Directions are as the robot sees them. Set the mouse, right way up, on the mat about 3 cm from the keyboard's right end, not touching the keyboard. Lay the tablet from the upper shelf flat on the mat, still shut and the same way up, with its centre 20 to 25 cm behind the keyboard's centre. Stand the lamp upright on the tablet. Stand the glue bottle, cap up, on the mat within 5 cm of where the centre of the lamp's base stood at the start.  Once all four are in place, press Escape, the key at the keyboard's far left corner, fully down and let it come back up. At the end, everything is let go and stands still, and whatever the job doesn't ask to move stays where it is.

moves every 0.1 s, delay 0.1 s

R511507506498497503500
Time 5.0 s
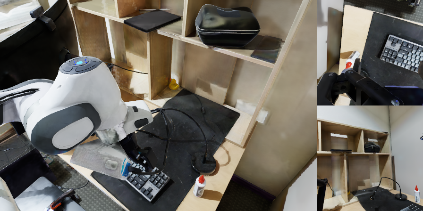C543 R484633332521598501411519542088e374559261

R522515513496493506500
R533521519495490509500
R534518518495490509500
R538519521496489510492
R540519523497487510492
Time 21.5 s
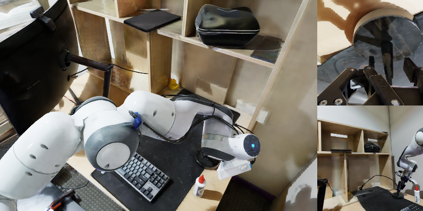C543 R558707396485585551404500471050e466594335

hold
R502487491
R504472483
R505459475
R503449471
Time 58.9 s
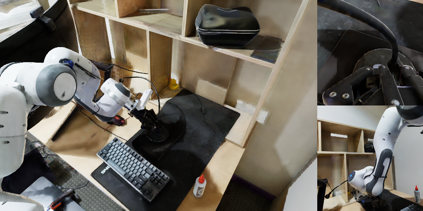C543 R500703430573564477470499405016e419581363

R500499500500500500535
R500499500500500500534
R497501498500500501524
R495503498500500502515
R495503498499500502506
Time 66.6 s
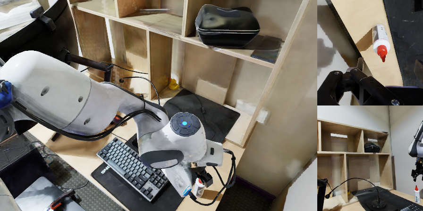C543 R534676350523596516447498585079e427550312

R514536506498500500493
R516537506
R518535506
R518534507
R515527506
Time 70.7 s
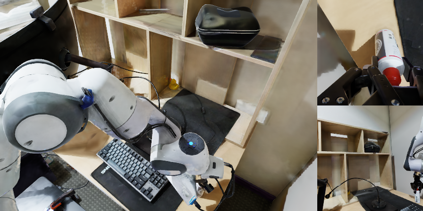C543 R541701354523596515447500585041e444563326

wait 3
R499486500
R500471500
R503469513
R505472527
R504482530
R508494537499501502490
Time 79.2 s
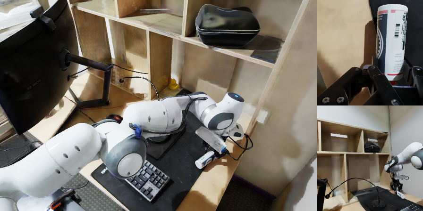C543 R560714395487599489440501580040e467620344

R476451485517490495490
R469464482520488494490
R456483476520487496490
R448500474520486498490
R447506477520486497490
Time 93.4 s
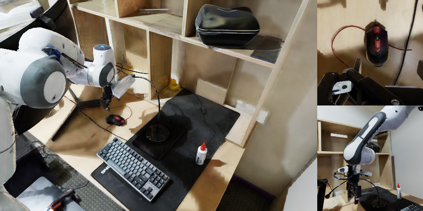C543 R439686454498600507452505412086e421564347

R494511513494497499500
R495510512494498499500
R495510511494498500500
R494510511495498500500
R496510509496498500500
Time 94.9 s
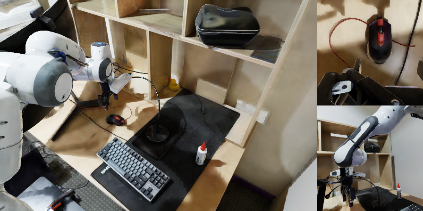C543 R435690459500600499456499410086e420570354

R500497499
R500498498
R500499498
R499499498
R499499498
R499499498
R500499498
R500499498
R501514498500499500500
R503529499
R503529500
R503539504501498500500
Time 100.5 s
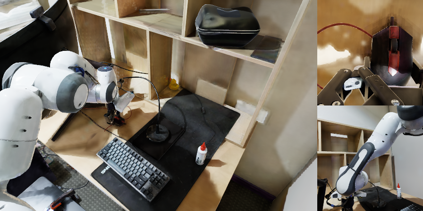C543 R437721459501600499459500409062e423585365

R500480501
R500461501
R509453489500507501490
R517453473499514501490
R523466460498519502490
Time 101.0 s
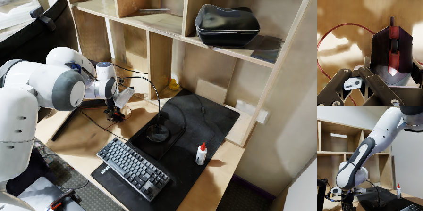C543 R438712460501600501457502410062e423581362

R526479453498522502490
R522488454498521502490
R520493456499522502490
R519493459500522501490
R518493462500521501490
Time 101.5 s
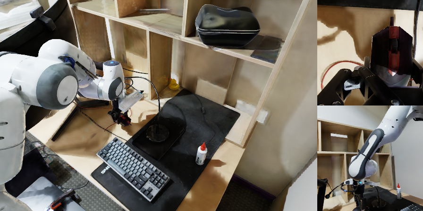C543 R450705445501600499439500421062e424571353

R519492463501521501490
R520492463501522501490
R520492464501521501490
R520493463501522501490
R520493463501522501490
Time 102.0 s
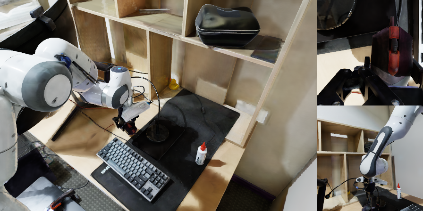C543 R460704430501600498422500437062e425565346

R519493464501521501490
R519493464501521501490
R520493464502522501490
R520493465502521501490
R520493464501521500490
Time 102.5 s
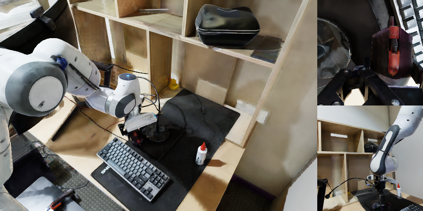C543 R470703416500600498410500457062e426561339

R520493464501521500490
R519493465501521500490
R520494465502521501490
R521494464502522501490
R521494465502521500490
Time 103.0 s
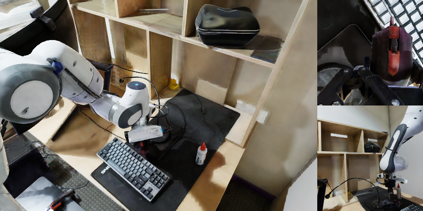C543 R480702400500600498402500479062e426557333

R521494465501521500490
R521494465501521500490
R520495466501521500490
R521495465501521500490
R522496465501521500490
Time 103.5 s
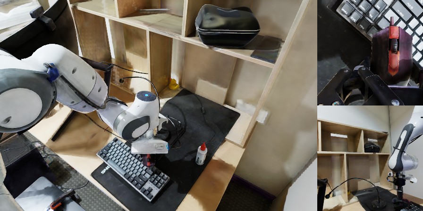C543 R489701385500600498400500503062e427555328

R522496465502521500490
R522496465502521500490
R522497464501521500490
R522497464501521500490
R522498465501521500490
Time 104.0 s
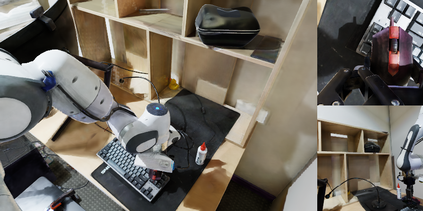C543 R498701369500600498403500526062e429554323

R523500465501521500490
R523501465501521500490
R523506465501521499490
R523510465501521499490
R523515466501521500490
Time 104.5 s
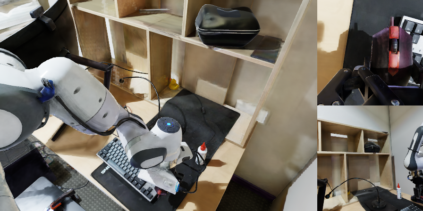C543 R506702353499600499412500547062e431554320

R519525476501517500490
R515531487500514500490
R511534497500510500490
R509529503500507500490
R509525507500504500490
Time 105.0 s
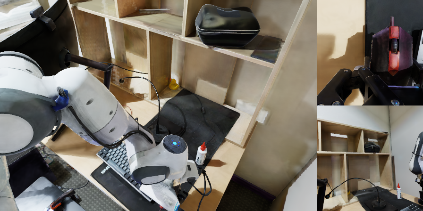C543 R509709343499600499421500562062e437557321

R511521508500503500490
R512518509
R512517509
R511516508
R511516508
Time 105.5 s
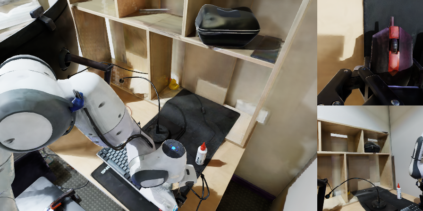C543 R509715343500600498422501563062e440560324

R511515508
R511514508
R511511508
R510509508
R510507508
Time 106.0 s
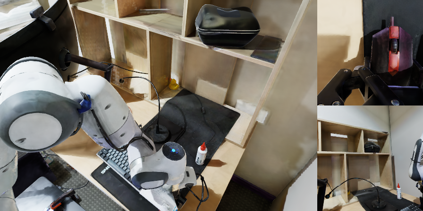C543 R509718343500600498423501564062e442562325

R510506508
R510505508
R510505508
R508505507
R505505504
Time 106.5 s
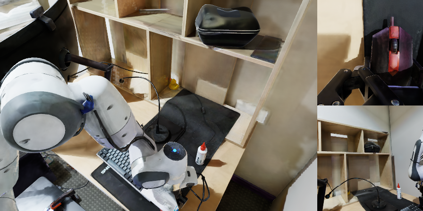C543 R511719344500600499423501564062e443563326

R502503502
hold
hold
hold
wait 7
R498500500500500501519
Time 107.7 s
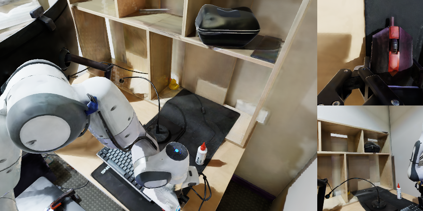C543 R512720345500600500423500564062e445564326

R498500500500500501519
R499500500500500500519
R501500500500500499511
R502499500
R502498500
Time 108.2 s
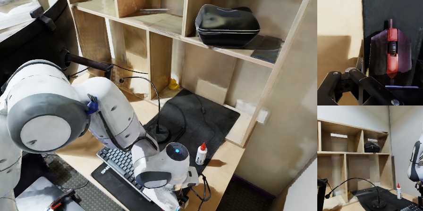C543 R511720345499600499423499564081e445564326

R502498500
R502498500
R502498500
R502498500
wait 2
R499482500
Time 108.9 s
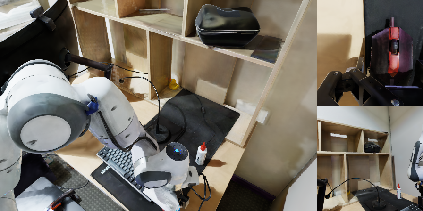C543 R512720345500600499423500564080e444563326

R499466500
R493452505
R484445510
R472457520
R463472527499502503500
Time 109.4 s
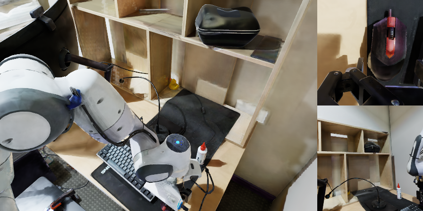C543 R513709348502600501422501563080e439559324

R457487531499502503500
R464496523498502502500
R466498523498502502500
R468498525498502501500
R466497529
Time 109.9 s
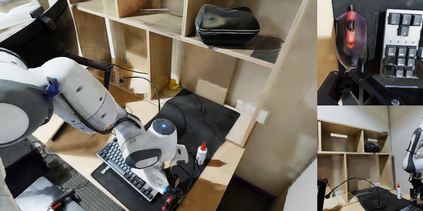C543 R501704359500600502422499563080e431555322

R472496524
R471496526498502500492
R471495527498502500492
R468495530498502500494
R472496524
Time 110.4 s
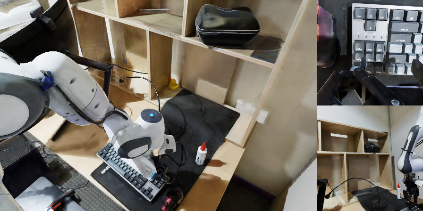C543 R490704370499600501422498563072e427554324

R471495525498502500485
R470494525498502500485
R468494529498502500489
R472494523
R471494524498502500482
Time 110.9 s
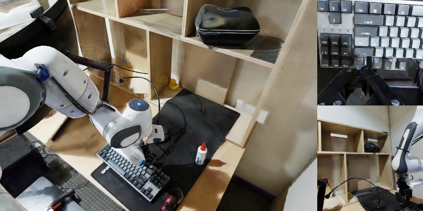C543 R480703382499600502422498563057e423553326

R471493525498502500482
R469492528498502500482
R474492524498502500492
R474492525497502500478
R474492527497502500478
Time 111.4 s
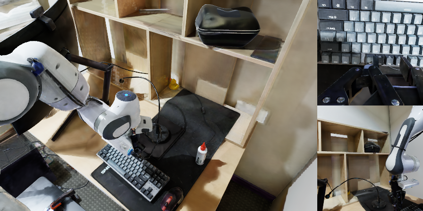C543 R469702393499600503422497562037e420553328

R471491530497502501481
R475493525497502501491
R475493525496502500484
R474493527496503500484
R473494529496503500487
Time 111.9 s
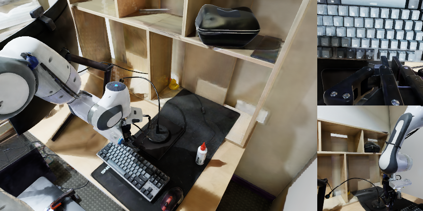C543 R458699404498600503422497562008e417553329

R477496525496502500500
R480498522496502499500
R484500519496502499500
R486501517495503499500
R488502515495503499500
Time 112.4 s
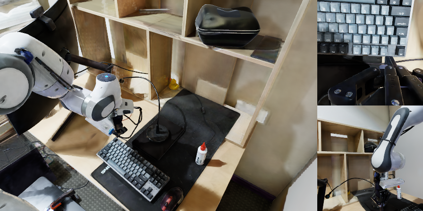C543 R449696413498600504422497563000e414553331

R491502512495502499500
R493502510496502499500
R494503507496502499500
R495503506496502499500
R495503506496502499500
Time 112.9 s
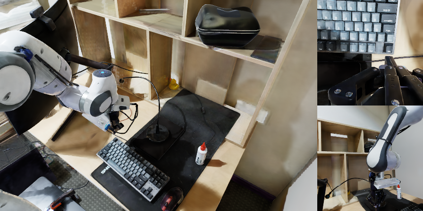C543 R445696418499600503422497563000e413554333

R494502506496502499500
R496502505496502499500
R497503502495502499500
R499503500495502499500
R500504499495502499500
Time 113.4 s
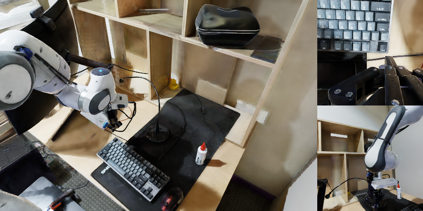C543 R443695420499600503422497563000e413554334

R501504499496502499500
R501504499496502499500
R501503499497502499500
R500502500
hold
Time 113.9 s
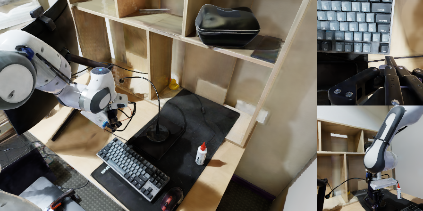C543 R443696420499600500423499564000e413555335

hold
hold
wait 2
R500512500
R500522500
R500523501
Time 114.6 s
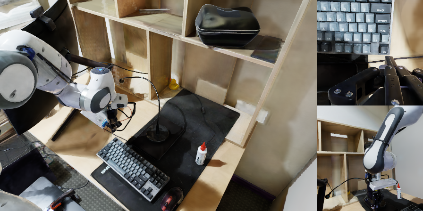C543 R443697419500600499423500564000e413555336

R501526503
R501525505
R501523506
R501518506
R500515506
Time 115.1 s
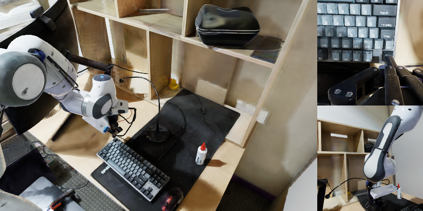C543 R443706418500600497423501564000e415559341

R500512506
R500511506
R500511506
R499512506
R499512505
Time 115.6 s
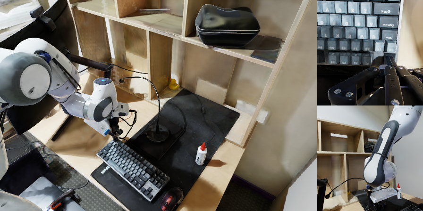C543 R443710419500600497423502564000e415561344

R499510505
R499507505
R499505505
R499504505
R499504505
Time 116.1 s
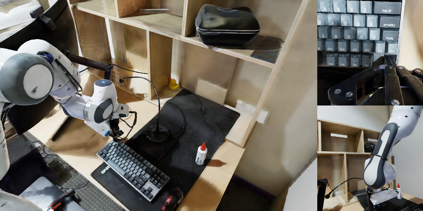C543 R443711419500600498423502564000e416562345

R498504504
R498504502
R498504501
R498504499
R498504498
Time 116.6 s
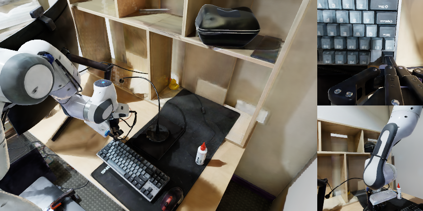C543 R443711421500600500424500565000e416562345

R499504498
R499504498
R499504497
R499504497
R499504497
R499484497
R499465497
R491444489499499501534
R483427478499499501534
R476420466499499501540
R479437466499499501540
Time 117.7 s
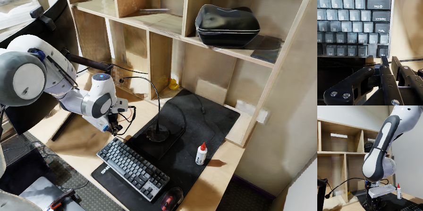C543 R442701421500600501424499565017e414558339

R478442459498500500540
R479442456498500500540
R478437453498501499540
R483448461498501499540
R489462469498501498531
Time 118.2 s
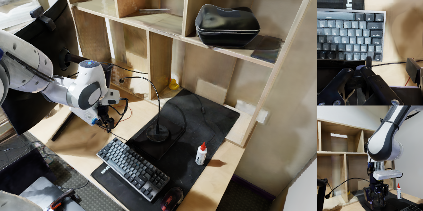C543 R435682412498600501423497564062e408549321

R495478476498501498522
R498489481497501498513
R499493484497501498500
R500493486497501498500
R500492489
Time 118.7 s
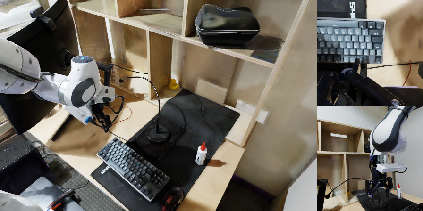C543 R433677408499600501423498564089e406546312

R500493492
R500495495
R500498498
hold
hold
